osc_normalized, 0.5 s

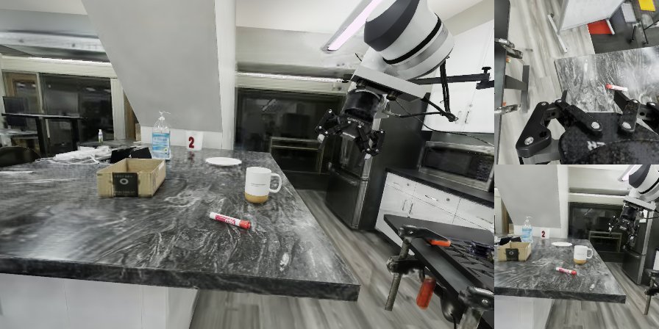R 401 -69 206, 29 43 -85, 95 -4 31, 84. Camera 503 422 273, 22 -95 -21, -97 -24 8

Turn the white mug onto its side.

[0.144, -0.323, -0.170, 0.176, 0.008, -0.439, -0.98]
